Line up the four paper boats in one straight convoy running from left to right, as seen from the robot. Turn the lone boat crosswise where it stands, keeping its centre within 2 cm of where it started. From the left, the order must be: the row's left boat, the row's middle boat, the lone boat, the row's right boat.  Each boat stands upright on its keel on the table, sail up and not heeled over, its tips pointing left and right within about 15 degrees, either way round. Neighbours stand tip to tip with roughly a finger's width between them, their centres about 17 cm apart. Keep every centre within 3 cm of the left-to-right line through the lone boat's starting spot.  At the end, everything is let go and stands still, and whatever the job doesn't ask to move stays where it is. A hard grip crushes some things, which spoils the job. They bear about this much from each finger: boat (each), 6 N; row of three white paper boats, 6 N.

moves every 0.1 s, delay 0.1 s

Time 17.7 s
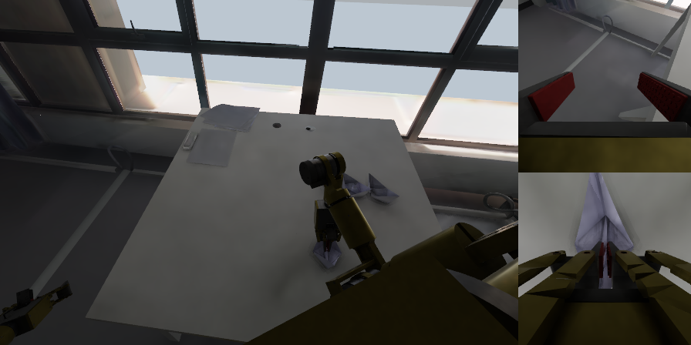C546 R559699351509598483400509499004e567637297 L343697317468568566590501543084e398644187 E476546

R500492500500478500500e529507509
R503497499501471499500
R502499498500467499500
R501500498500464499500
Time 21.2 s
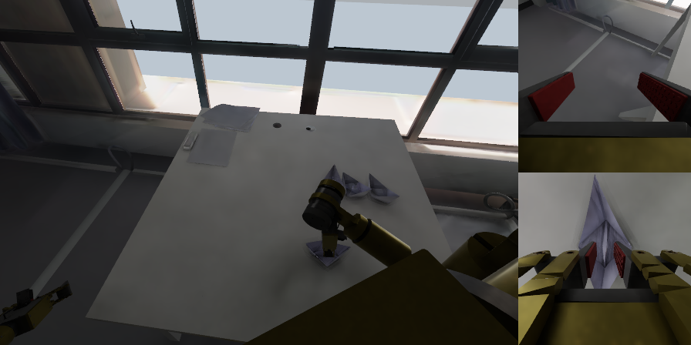C546 R560696349519598507488510401026e594641299 L343697317468568566591501543084e398644187 E476546

R498468519501510504500e475495513
R503472533501517506500e473492518
R509480545501523507500
R514487557501528509500
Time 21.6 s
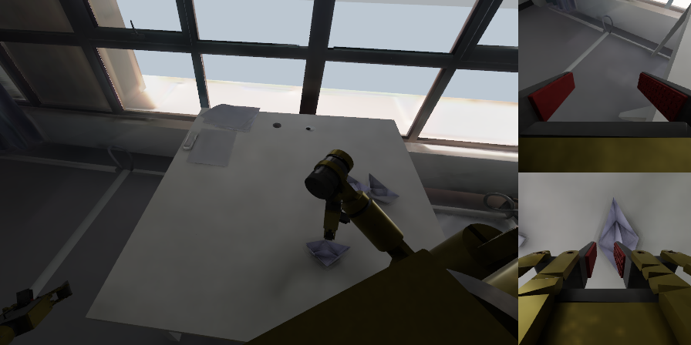C546 R561684362512599505464509407026e586638307 L343697317468568566590501543084e398644187 E476546

R517491561503530509500
R518494560504530508500
R518495559504528508500e489482526
R518494561505529508500e489480526
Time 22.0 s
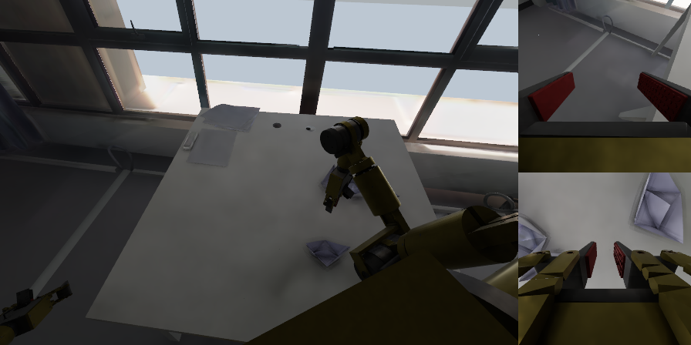C546 R568682385503600506430506429026e583632317 L343697317468568566590501543084e398644187 E476546

R517494559506530507500
R518494559507529505500
R518497559507528505500
R518498559508528504500
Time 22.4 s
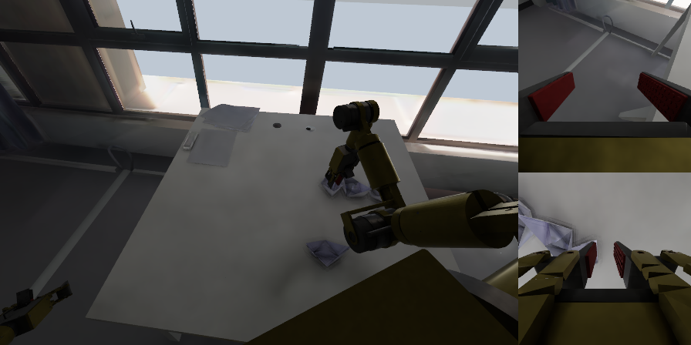C546 R576680414497598518404502473026e580622329 L343697317468568566590501543084e398644187 E476546

R516504549507524503500
R512510538505518502500
R507513521503510500500
R502514507501503500500
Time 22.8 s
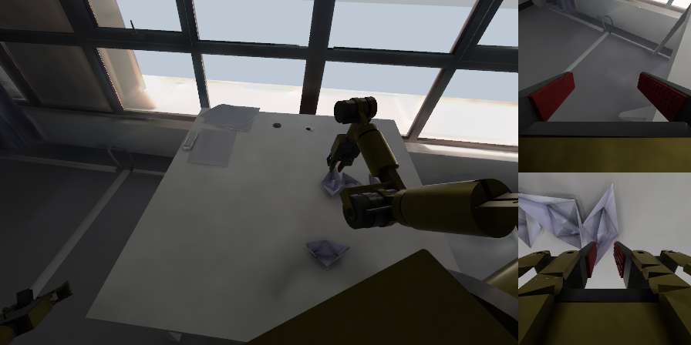C546 R581683432500596527400500501026e580616335 L343697316468568566590501543084e398644187 E476546

R500507502
hold
hold
hold
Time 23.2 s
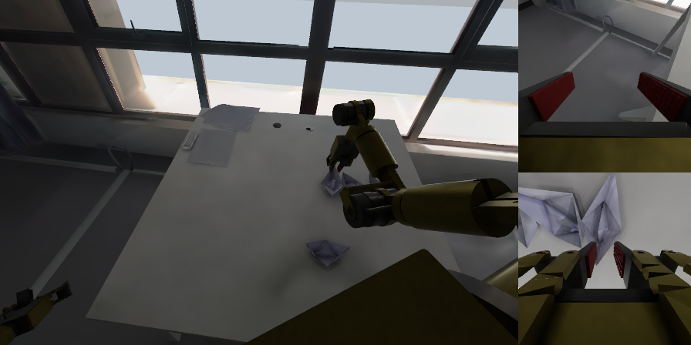C546 R581685432500596527400500502026e581616335 L343697317468568566590501543084e398644187 E476546

R502505498500502500500
R504510497500503501500
R506522495500505502500
R509531494500507503500
R505531495499504502500
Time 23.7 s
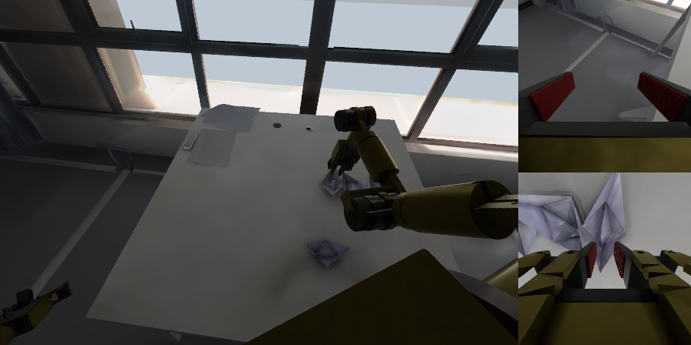C546 R584693431500596527401497509026e582619333 L343697317468568566590501543084e398644187 E476546

R502527498
R501518499
R500511499
R499506499500501500495
